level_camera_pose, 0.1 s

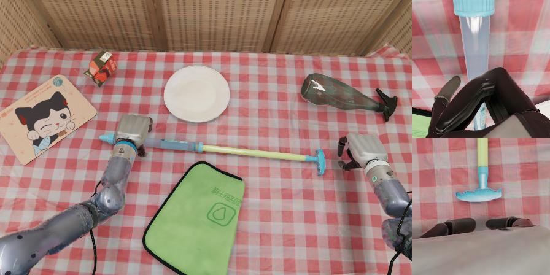R 401 818 254, -35 94 -1, 10 5 99, 13, tips -4 97 107, -20 111 139, -26 79 95, -37 81 73, -56 79 71. L -155 850 314, 34 94 -3, 10 0 99, 64, tips 17 81 128, 31 136 140, 29 79 81, 42 79 67, 57 78 57. Camera 861, 2 93 36, 100 -3 0
R600704314465594499510505599013t500500500i500500500m500500500r500500500l500500500 L461712328534594497510500599064t500500500i500500500m500500500r500500500l500500500

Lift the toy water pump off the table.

R600704314465594499510504599011 L461713328534594496510501599017t496513486i500481496
